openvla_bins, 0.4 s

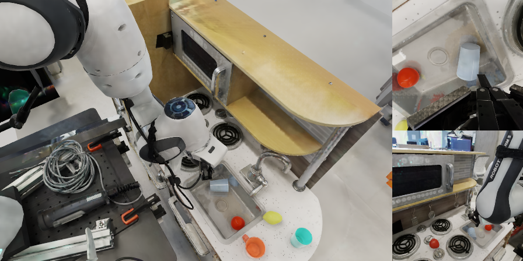R 44 134 857, 23 54 81, -9 -81 57, 0. Camera 912, 0 -59 -81

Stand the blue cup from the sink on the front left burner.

159 147 150 148 118 145 116
